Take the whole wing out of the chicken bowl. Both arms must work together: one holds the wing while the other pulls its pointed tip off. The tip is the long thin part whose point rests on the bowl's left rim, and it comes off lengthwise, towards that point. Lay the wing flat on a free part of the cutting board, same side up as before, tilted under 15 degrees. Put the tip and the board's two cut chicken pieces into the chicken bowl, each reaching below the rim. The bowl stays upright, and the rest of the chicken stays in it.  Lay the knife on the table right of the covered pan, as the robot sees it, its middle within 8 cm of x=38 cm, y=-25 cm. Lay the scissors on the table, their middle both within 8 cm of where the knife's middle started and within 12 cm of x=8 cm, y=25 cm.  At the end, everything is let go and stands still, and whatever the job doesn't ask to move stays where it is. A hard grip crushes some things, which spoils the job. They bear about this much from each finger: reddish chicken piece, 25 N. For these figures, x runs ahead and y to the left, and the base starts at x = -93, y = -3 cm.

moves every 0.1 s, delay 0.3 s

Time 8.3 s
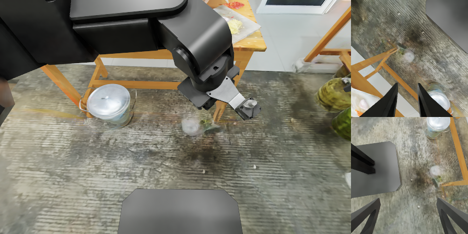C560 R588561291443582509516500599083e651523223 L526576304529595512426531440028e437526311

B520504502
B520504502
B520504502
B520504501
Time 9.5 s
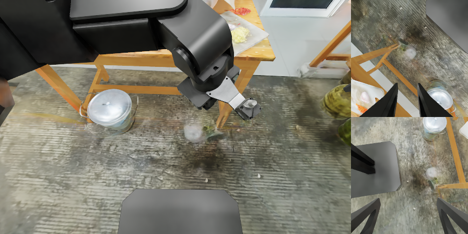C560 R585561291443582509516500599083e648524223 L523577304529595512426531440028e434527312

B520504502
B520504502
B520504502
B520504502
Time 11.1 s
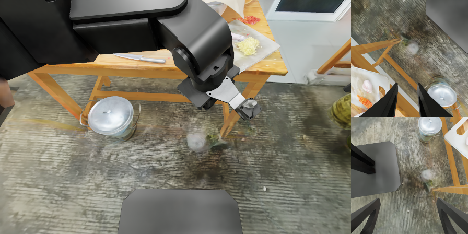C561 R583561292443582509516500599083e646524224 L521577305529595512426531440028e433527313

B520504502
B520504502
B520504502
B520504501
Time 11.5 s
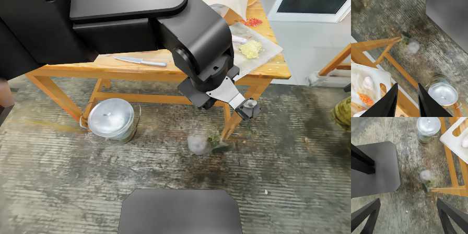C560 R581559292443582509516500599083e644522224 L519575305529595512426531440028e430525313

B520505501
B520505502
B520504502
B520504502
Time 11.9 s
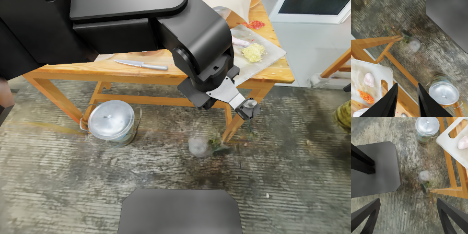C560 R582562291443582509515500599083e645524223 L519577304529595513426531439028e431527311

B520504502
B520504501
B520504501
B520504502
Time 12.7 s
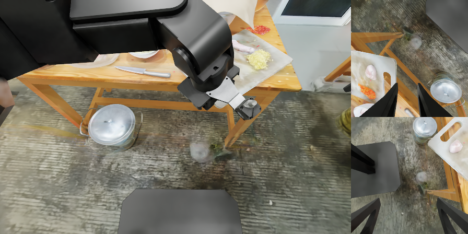C560 R582562289443582509515500599083e646525222 L520578302529595513427530439028e432528309

B520504501
B520504502
B520504502
B520504502
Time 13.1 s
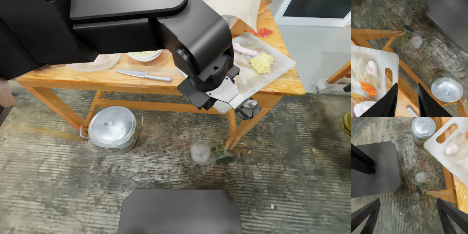C560 R584562290443582509515500599083e647525222 L521578302529595513427530439028e433528309

B520504501
B520504501
B520504502
B520504502
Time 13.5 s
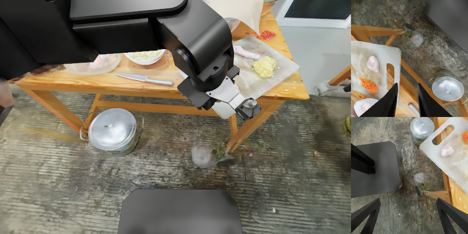C560 R583562290443582509516500599083e646525222 L520578304529595512426530440028e432527311

B520504502
B520504502
B520505502
B520505501
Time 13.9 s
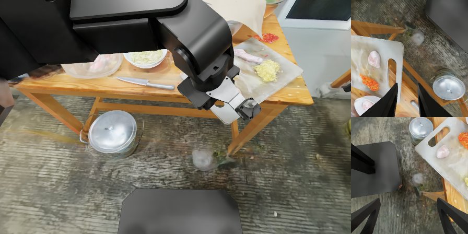C560 R585562294443582509516500599083e648524226 L523577307529595512426530440028e434527314

B520504501
B520504501
B520504502
B520504502
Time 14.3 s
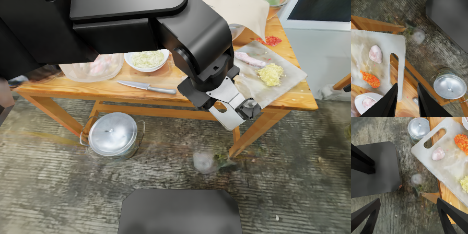C560 R586561289443582509516500599083e648524221 L523577303529595512426530440028e435527311

B520504502
B520504502
B520504501
B520504501
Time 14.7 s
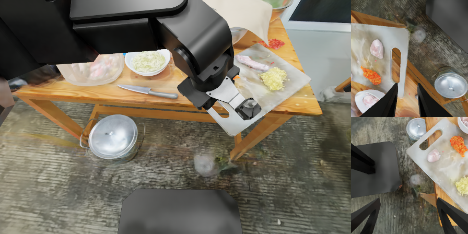C560 R583564287443582509516500599083e646526219 L521579301529595512426530440028e433529309

B519504502
B519504502
B520504502
B520504502
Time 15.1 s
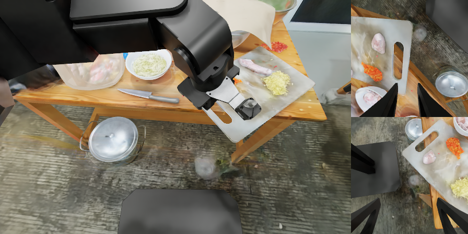C560 R583561291443582510516500599083e645523223 L520576305529595512426530440028e432526313

B520504502
B520504501
B520504501
B520504501
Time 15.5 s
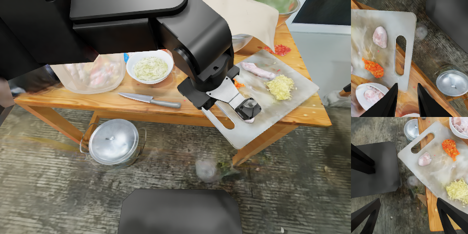C560 R584556293443582509516500599083e647518225 L522571306529595512426530440028e434521314

B520504502
B520504502
B520504502
B520504502
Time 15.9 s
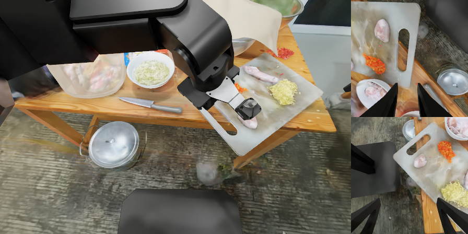C560 R584563290443582509516500599083e647525223 L522578304529595512426530440028e434528311

B520504502
B520504501
B520504501
B520504501
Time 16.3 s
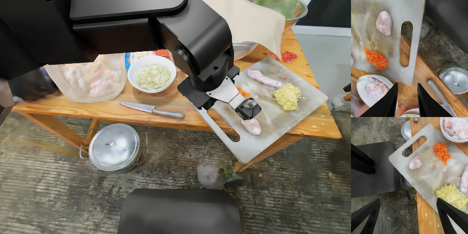C560 R586562289443582509515500599083e649524221 L524577302529595513427530439028e435527309

B520504502
B520504502
B520504502
B520505502
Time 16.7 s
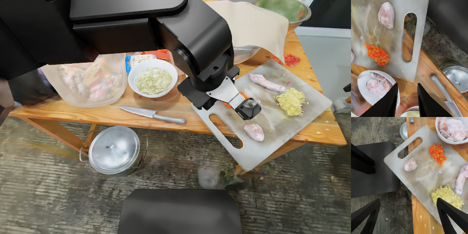C561 R586563291443582509515500599083e650525223 L524578304529595513427530439028e435528311

B520505501
B520504501
B520504502
B520504502
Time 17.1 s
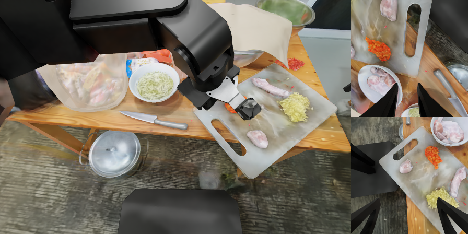C560 R584565293443582509516500599083e646528225 L521581306529595512426530440028e433531314

B520504502
B520504502
B520504502
B520504501
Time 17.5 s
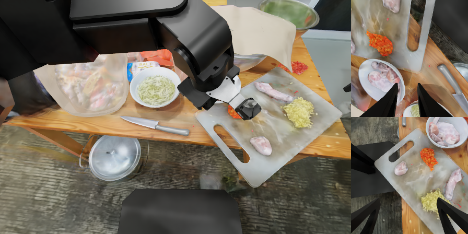C560 R584561291443582509516500599083e647523223 L522576305529595512426530440028e434526313

B520504501
B520504502
B520504502
B520504502
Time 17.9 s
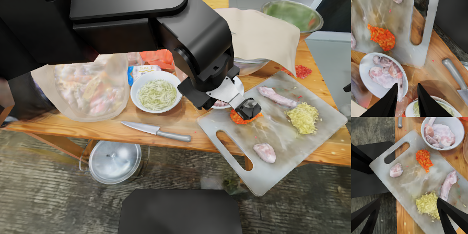C560 R580566294443582509516500599083e643528226 L518581308529595512426530440028e430531315

B520504502
B520504501
B520504501
B520504502
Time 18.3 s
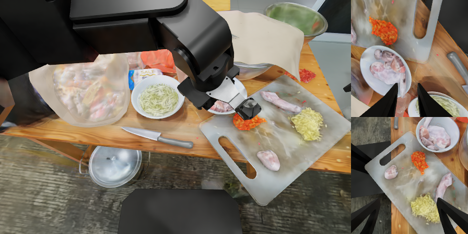C560 R586561290443582509516500599083e648524222 L523577304529595512426530440028e435526312

B520504502
B515503501
B510503501
B505502501
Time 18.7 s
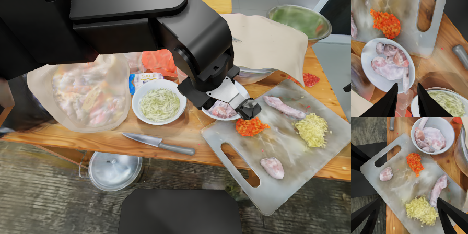C560 R585562293443582509516500599083e648524224 L523577306529595512426530440028e435527314

hold
hold
hold
L500510507
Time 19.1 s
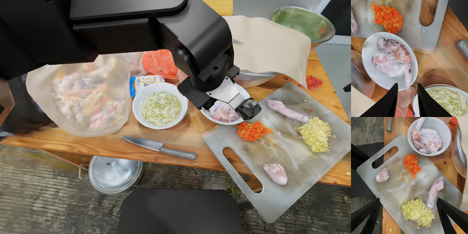C560 R582557290443582510516500599083e644519221 L519572303529595512426530440028e431522311

L500520513
L500527516
L500526515
L500516510
L503513506
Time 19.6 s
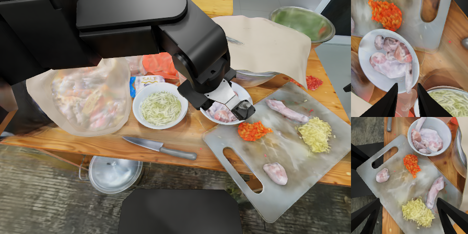C560 R582557290443582510516500599083e644519221 L520577306529595513425531441028e431525311

L505513505
L506515503
L506512501500500499494
L505509501500500499494
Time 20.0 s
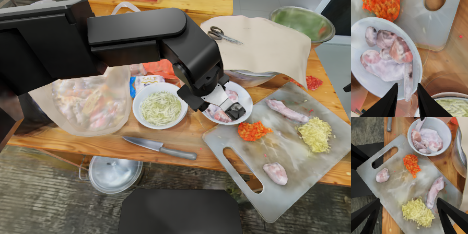C560 R582557290443582510516500599083e644519221 L519584310529595513426530440028e431531310

L504507501e505502501
L504508501e505502501
L503509501
L502507500
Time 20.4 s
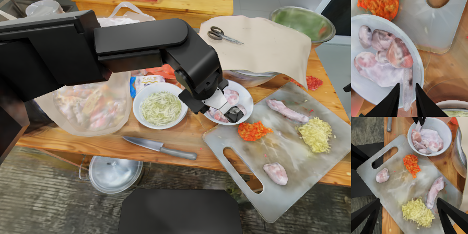C560 R582557290443582510516500599083e644519221 L521588310530595513426531440023e432534310

L501508499500500501493
L501509499500500501493
L501508498499501501490
L501507498499501501494
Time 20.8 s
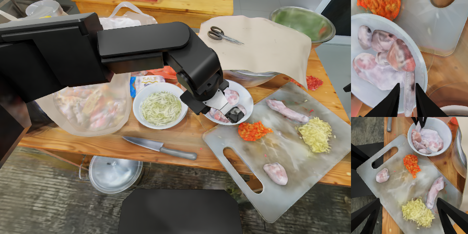C560 R582557290443582510516500599083e644519221 L522590311530594513427532440021e433535310

L501505499500500501491
L501504499500500501492
L501504498500500501494
L501504498500501501495
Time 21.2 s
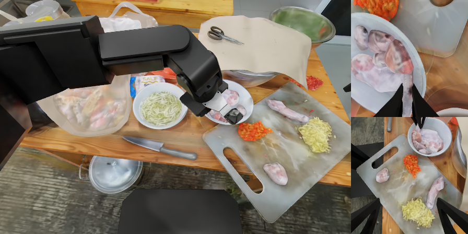C560 R582557290443582510516500599083e644519221 L522591311530595512427531440009e433535309

L501504498500501501495
L501503499
L501503499
L500503499
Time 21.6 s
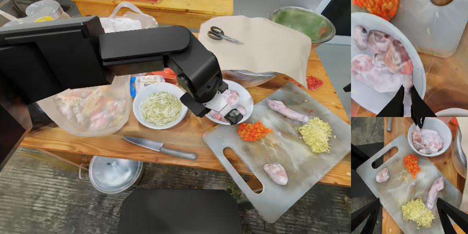C560 R582557290443582510516500599083e644519221 L522591311530595513426531440007e433535309

L500502499
L500502499
L500502499
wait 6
L498493500
L497484501
L497475501
L497468502502502499493
